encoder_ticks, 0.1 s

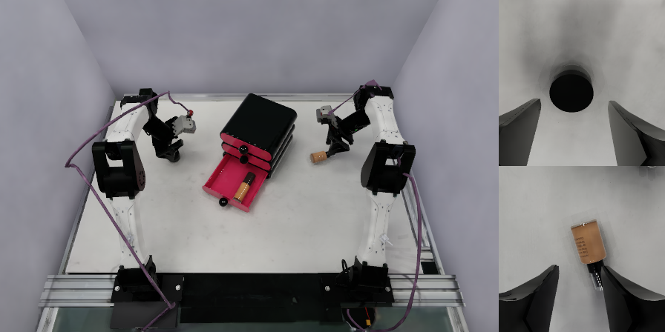R joints -5 142 134 -92 -39 -95, 452 -266 96, -6 65 -76, 100 -2 -9, 41. L joints 2 134 116 -69 24 77, 464 293 61, 8 -40 -91, -97 -25 2, 71. Camera -147 7 965, 51 0 -86, 0 -100 0
1990,3659,3577,1002,1599,963,41,2074,3571,3367,1266,2326,2923,71

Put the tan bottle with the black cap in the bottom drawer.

1976,3668,3536,1030,1520,895,40,2074,3571,3367,1266,2326,2923,71
